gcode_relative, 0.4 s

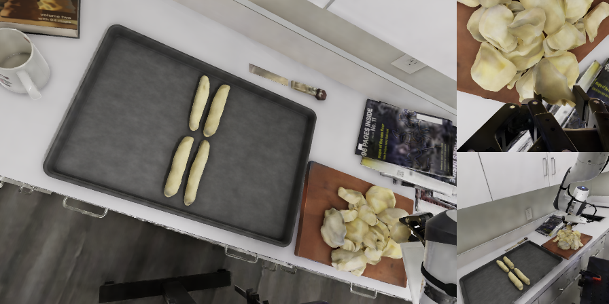R 370 -445 153, 31 -31 -90, 93 29 22, 39. Camera 449 200 724, 19 -32 -93, -7 -95 32

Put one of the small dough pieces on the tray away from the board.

G91 G1 X7.7 Y10.6 Z-0.9 A0.5 B-0.2 C0.4 S0.0
